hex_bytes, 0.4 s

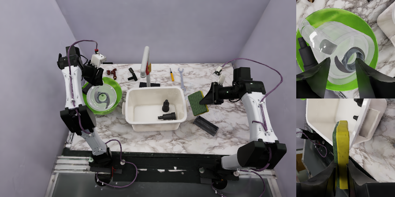R 249 694 413, -76 57 32, 65 69 32, 13. L -294 708 568, 42 79 45, 75 -2 -66, 48. Camera 974, -2 85 53, 100 3 0

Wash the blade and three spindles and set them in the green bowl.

800800800800800800FFF84FA498757828A0920692
